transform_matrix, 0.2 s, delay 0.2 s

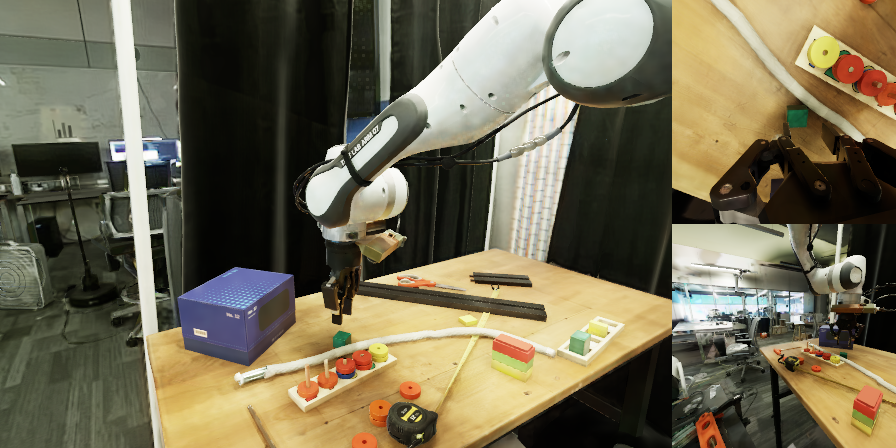R 662 -20 75, 2 2 -100, -35 94 1, 41. Camera 129 478 448, 72 -66 -24, -68 -73 -3
matrix: -0.936 -0.353 0.020 0.662 -0.352 0.936 0.023 -0.020 -0.027 0.014 -1.000 0.075; gripper: 0.041

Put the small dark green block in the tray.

matrix: -0.929 -0.371 0.003 0.665 -0.371 0.929 0.003 -0.022 -0.004 0.001 -1.000 0.062
